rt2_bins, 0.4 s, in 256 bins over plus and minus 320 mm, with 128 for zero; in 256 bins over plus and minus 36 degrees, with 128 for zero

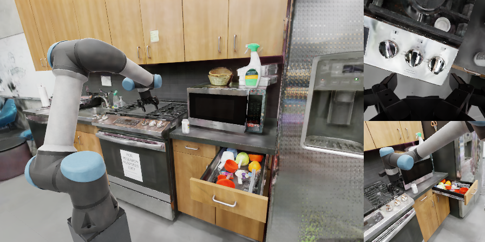R 638 352 186, 27 0 -96, 44 -89 12, 85. Camera -204 -552 483, 76 57 -31, 59 -81 -6

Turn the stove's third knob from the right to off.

0 127 155 114 126 123 154 0
